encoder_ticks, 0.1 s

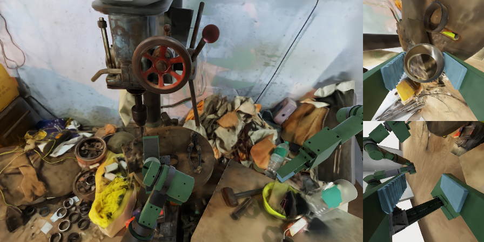R joints 147 -74 -111 -84 98 106 33, 407 -101 465, -26 81 -53, 29 -46 -84, 57. L joints -110 -95 127 -124 21 106 61, 562 266 380, 72 3 -69, -69 -3 -72, 55. Camera 110 236 918, 77 -11 -63, -10 -99 4
3721,1205,788,1088,3158,3255,2419,57,793,969,3493,633,2288,3252,2743,55

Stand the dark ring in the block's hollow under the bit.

3706,1240,751,1061,3110,3310,2343,49,835,868,3432,646,2382,3212,2552,15
